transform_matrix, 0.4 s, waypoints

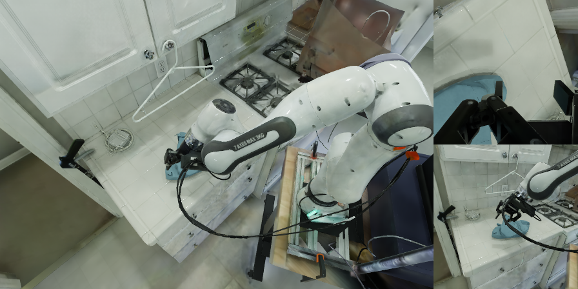R 571 124 183, 46 26 -85, 75 39 53, 61. Camera 314 468 955, 15 -53 -84, -96 -27 0
matrix: -0.472 0.754 0.458 0.571 0.882 0.392 0.262 0.124 0.018 0.527 -0.849 0.183; gripper: 0.061

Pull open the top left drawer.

matrix: -0.670 0.667 0.325 0.515 0.689 0.722 -0.059 0.207 -0.274 0.185 -0.944 0.079; gripper: 0.062
